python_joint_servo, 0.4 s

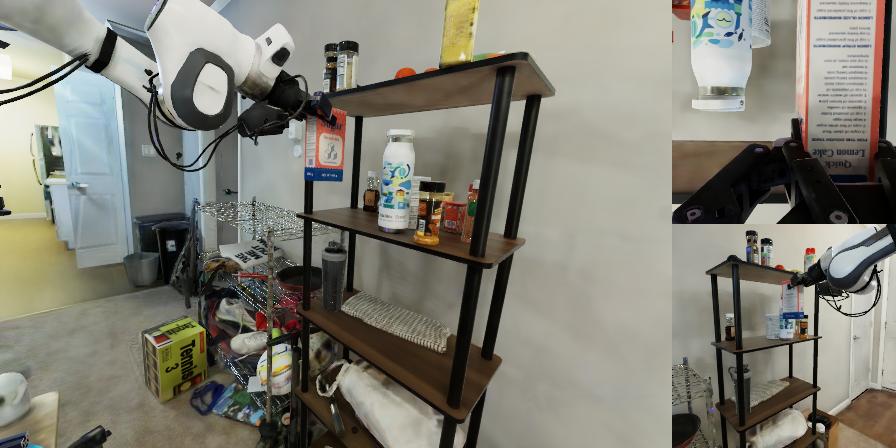R joints 2 -18 3 -133 8 190 -6, 651 45 264, 96 6 -29, -6 100 -1, 36. Camera 217 -462 167, 67 71 -22, 73 -68 4
arm.servo_j([0.039, -0.321, 0.051, -2.313, 0.136, 3.310, -0.103])
arm.gripper.move(0.036)

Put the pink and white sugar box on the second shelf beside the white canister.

arm.servo_j([0.176, -0.223, -0.069, -2.371, 0.111, 3.457, -0.096])
arm.gripper.move(0.000)
